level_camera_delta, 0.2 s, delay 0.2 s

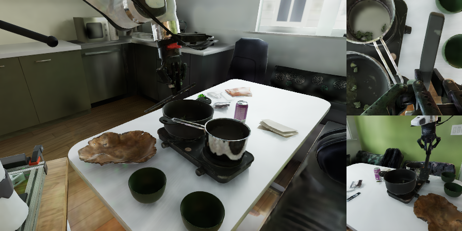R 12 251 683, 18 96 -22, -65 -5 -76, 21. Camera 567, 0 45 89, 100 0 0

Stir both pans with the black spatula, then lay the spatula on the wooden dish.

R399608489528500527479
